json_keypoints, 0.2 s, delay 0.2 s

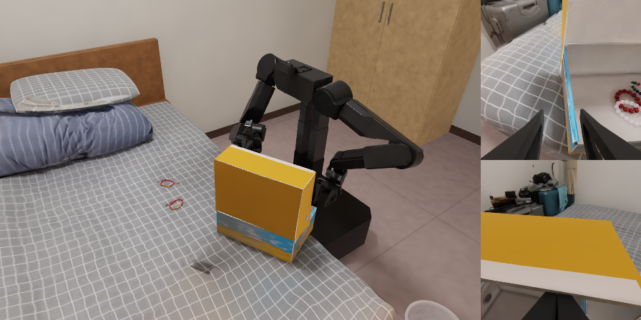R 425 161 326, 79 59 -14, 59 -80 -1, 0. L 206 393 153, 86 36 -36, 39 -92 2, 39. Camera 1067 1112 1097, -46 -69 -56, -83 55 0
{"right": {"points": [329.4, 90.5, 343.1, 418.8, 169.3, 325.8, 430.7, 153.2, 325.7]}, "left": {"points": [102.7, 350.0, 196.3, 217.5, 365.7, 153.2, 194.4, 420.3, 152.3]}}

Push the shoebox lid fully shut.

{"right": {"points": [283.6, 69.9, 309.2, 371.7, 149.5, 289.2, 383.8, 133.5, 289.1]}, "left": {"points": [52.8, 423.4, 217.6, 165.9, 440.5, 170.8, 142.7, 495.5, 172.8]}}
